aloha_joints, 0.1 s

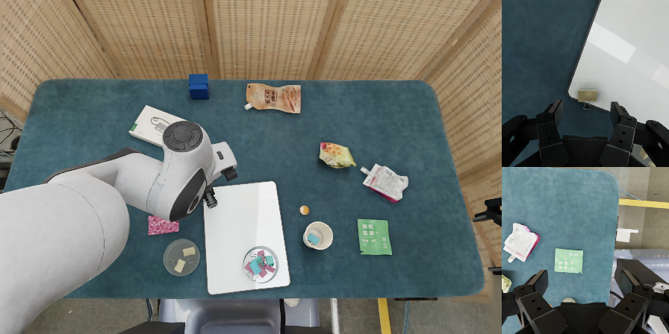R joints -27 -31 -10 -146 -6 115 7, 299 -485 302, 0 0 -100, -100 -8 0, 85. L joints -11 10 -9 -142 2 151 -3, 448 87 79, -1 -1 -100, -89 -46 1, 57. Camera 218 -25 869, 36 -1 -93, 3 -100 2
[-0.185, 0.168, -0.157, -2.477, 0.030, 2.640, -0.061, 0.67, -0.480, -0.537, -0.176, -2.545, -0.096, 2.009, 0.118, 1.00]

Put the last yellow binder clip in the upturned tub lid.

[-0.179, 0.175, -0.165, -2.468, 0.034, 2.625, -0.068, 0.68, -0.480, -0.537, -0.176, -2.545, -0.096, 2.009, 0.118, 1.00]
